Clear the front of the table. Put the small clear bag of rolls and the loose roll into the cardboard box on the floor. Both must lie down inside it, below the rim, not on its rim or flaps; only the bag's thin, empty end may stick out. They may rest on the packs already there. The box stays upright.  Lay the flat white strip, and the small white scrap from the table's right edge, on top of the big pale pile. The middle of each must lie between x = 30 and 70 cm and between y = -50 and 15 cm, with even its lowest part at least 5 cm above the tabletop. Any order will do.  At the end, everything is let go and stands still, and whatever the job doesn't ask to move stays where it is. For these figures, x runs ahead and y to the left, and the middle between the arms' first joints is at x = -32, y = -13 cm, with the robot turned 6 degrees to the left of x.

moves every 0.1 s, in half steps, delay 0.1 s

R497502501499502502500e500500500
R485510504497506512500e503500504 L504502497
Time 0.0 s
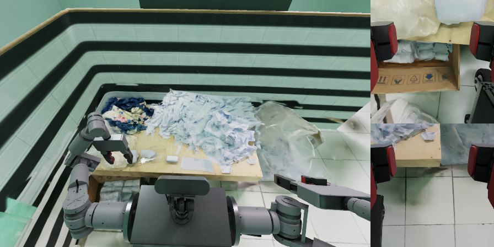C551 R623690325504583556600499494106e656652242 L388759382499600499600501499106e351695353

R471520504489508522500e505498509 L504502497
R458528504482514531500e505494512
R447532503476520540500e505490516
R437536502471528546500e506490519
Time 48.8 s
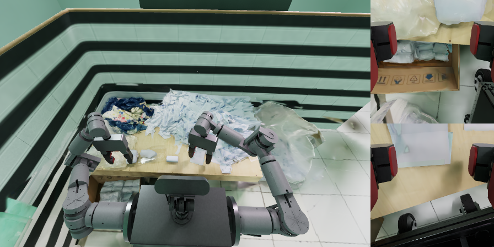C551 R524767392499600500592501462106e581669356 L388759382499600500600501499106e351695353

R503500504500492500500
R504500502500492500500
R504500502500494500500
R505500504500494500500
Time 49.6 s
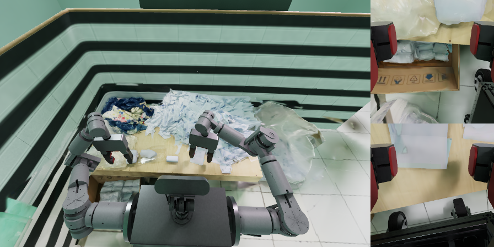C551 R526767394499600499596501472106e581669356 L388759382499600500600501499106e351695353

hold
hold
R493506501500500500485
R487514503501502498485
R485520504
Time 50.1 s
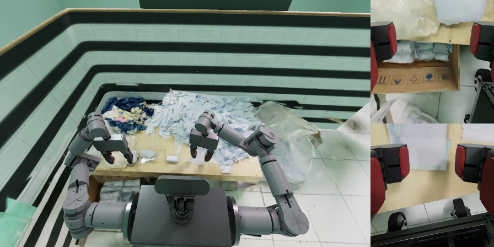C551 R526768394500600500596500471084e581669356 L388759382499600500600501499106e351695353

R483520503500500500482
R485520504499500502475
R487520505500500500507
R490524502500500500475
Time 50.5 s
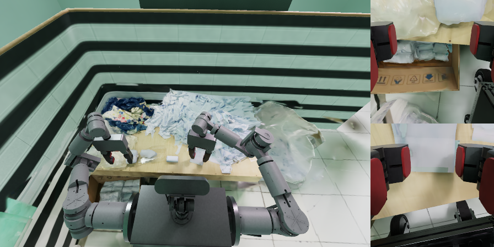C551 R523772395500600500596500470061e577670355 L388759382499600500600501499106e351695353

R490524502
R495524502500500500508
R497524501
R497520501500498500520
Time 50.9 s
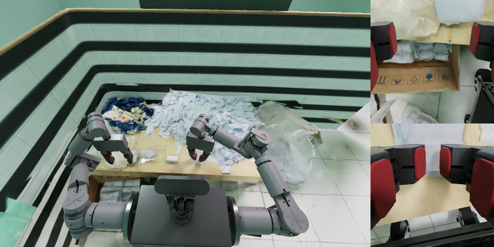C551 R521776396500600500596500470040e576673355 L388759382499600500600501499106e351695353

R498516499
R494508490500500500519
R492502480
R490502475500500500509
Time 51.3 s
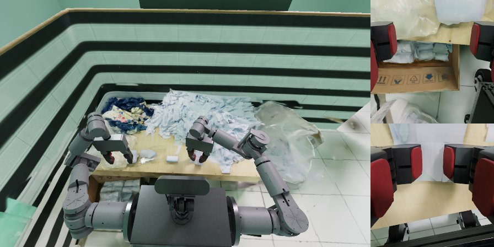C551 R521779395500600500596500471041e576674355 L388759382499600500600501499106e351695353

R489502472
R489502472
R489500472
R488500470
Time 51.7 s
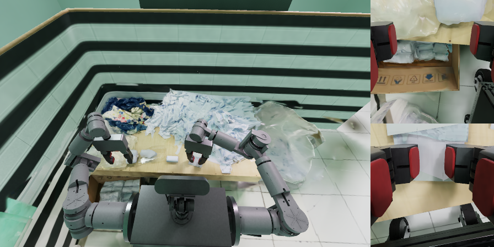C551 R518779391500600501596501471046e577675356 L388759382499600500600501499106e351695353

R487502471e497512501
R489502472e497514501
R489502472
R493490483
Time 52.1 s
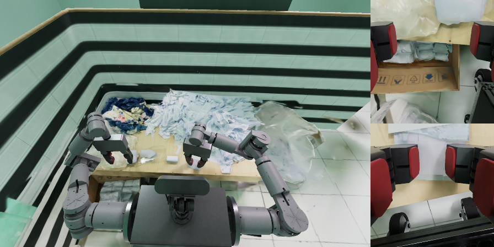C551 R516779385500600501596501471046e578677356 L388759382499600500600501499106e351695353

R498478495
R507482504498500499517
R516488512500500500515
R518490513500500500520
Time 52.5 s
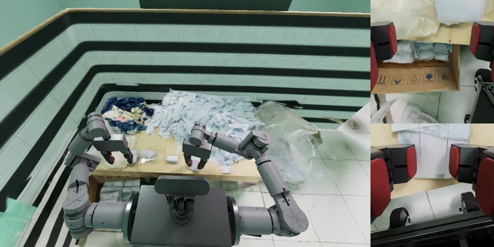C551 R516776383500600499596500471059e578676356 L388759382499600500600501499106e351695353

R520490514500500500514
R520490514500500500518
R517490515500500500527
R511494510
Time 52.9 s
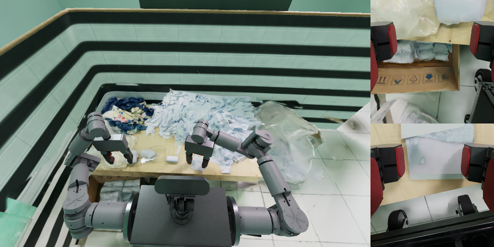C551 R520775386500600500596500471090e580675356 L388759382499600500600501499106e351695353

R510496507500500500520
R512494508500500500514
R511494510500500500505
R511494510
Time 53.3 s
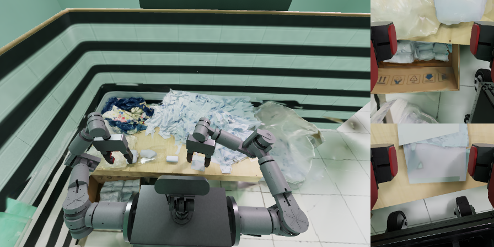C551 R522773388500600500596500471105e581674356 L388759382499600500600501499106e351695353

R512494508
R510494507
R508496506500500500505
R506496505
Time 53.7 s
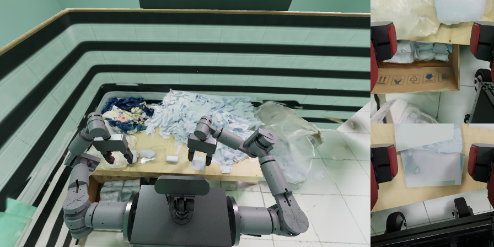C551 R524772390500600500596500471106e582673356 L388759382499600500600501499106e351695353

R506496505
R506496505
R506498505
R507498504
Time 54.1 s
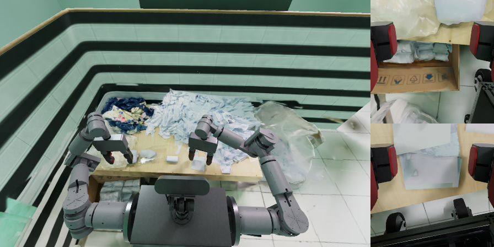C551 R525772391500600500596500471106e583673356 L388759382499600500600501499106e351695353

R505498503
R503498504
R503498504
R504498502
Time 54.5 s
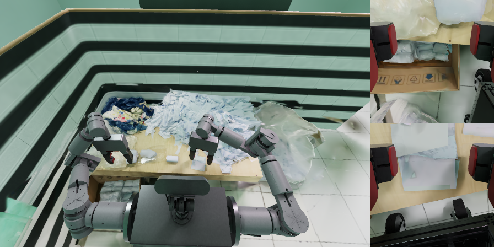C551 R526771392500600500596500471106e584672357 L388759382499600500600501499106e351695353

R504498502
R503498504
R503498504
R504498502
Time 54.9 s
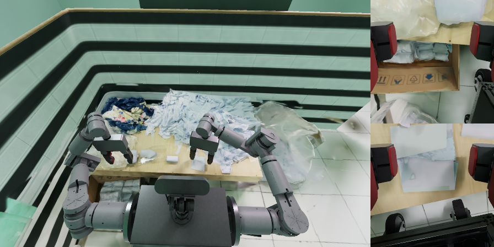C551 R527771392500600500596500471106e584672357 L388759382499600500600501499106e351695353

R504498502
R504498502
R503498504
R505498504
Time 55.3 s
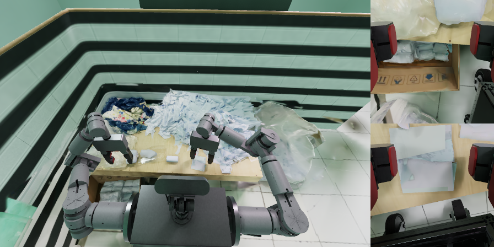C551 R528770393500600500596500471106e584672357 L388759382499600500600501499106e351695353

R504498502
hold
hold
hold
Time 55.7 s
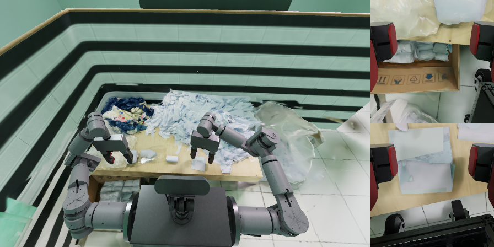C551 R528770393500600500596500471106e585672357 L388759382499600500600501499106e351695353

hold
R507508499500496500488
R514516498500494500488
R518518500500492500500
R519518498500492500485
R519520498500492500482
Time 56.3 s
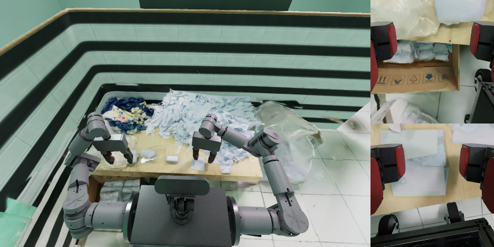C551 R532772393500600500597500476077e588673357 L388759382499600500600501499106e351695353

R519520498500492500506
R512518499500496500483
R502518501500498500509
R499516502500500500489
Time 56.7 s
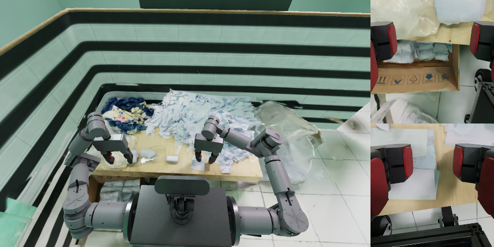C551 R534776392500600500598500480065e592675358 L388759382499600500600501499106e351695353

R500512500500500500487
R500510500500500500505
R500508500500500500484
R500508500500500500491
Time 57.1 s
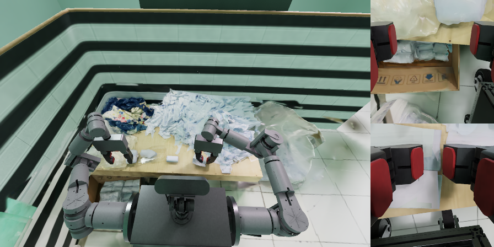C551 R534779392500600500598500480027e592677358 L388759382499600500600501499106e351695353

R499508502
R500510500500500500509
R500508500500500500485
R499506502500500500483
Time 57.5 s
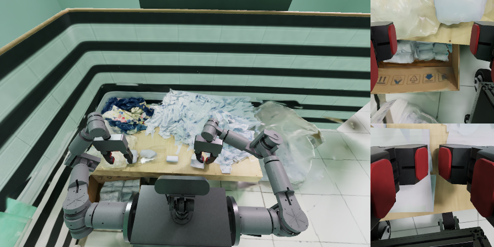C551 R534780392500600500598500480015e592678358 L388759382499600500600501499106e351695353

R500506500500500500489
R500506500
hold
R500498500
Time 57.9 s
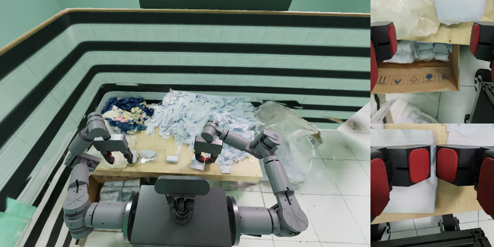C551 R534782393500600500598500480002e592678358 L388759382499600500600501499106e351695353

R500494500
R500488500
R500482500
R500478500
